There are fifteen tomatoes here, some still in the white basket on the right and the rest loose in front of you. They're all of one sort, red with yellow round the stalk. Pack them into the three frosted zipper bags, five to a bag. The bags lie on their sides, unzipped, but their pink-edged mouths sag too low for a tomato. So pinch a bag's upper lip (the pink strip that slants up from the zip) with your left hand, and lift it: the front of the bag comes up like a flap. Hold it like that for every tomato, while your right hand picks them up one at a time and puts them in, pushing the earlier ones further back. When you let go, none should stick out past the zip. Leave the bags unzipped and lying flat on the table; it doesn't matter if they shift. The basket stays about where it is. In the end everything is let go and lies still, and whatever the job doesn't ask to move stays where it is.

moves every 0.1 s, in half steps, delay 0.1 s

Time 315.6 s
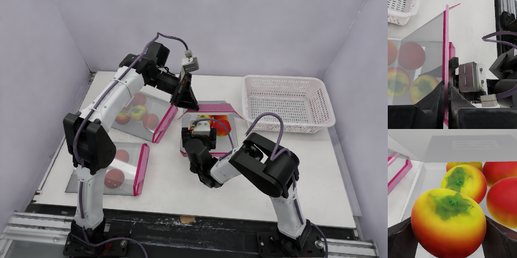C555 R498689379503515599600500497070 L498648374590541484498467406004

R497492506502498498520
R496492504502498498520
R496494504502498498519
R492494503
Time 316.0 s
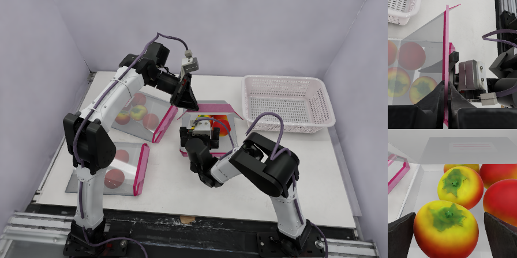C555 R499688380504514599600500496087 L498648374590542484498468405004

R492494503
R492494503
R492494503
R492496503
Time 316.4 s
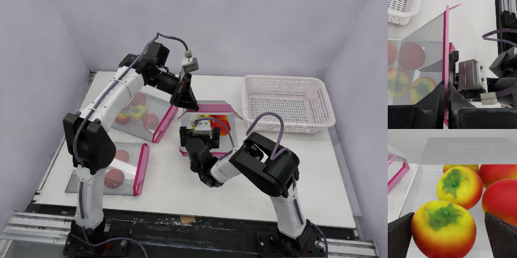C555 R499688380504514599600500496088 L498648374590542484498468405004

R492496503
R494496503
R494496503
R494496503
